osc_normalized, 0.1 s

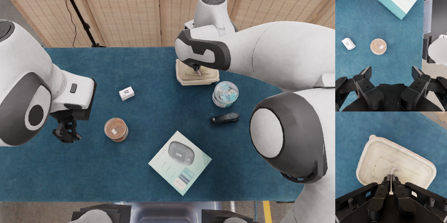R 645 -102 100, -3 1 -100, 52 -85 -2, 3. L 317 245 301, -6 -1 -100, -100 1 6, 85. Camera 148 -6 849, 36 2 -93, 5 -100 0

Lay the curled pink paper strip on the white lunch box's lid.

[0.000, 0.000, 0.000, 0.000, 0.000, 0.000, 1.00, 0.000, 0.000, 0.000, 0.000, 0.000, 0.000, -1.00]
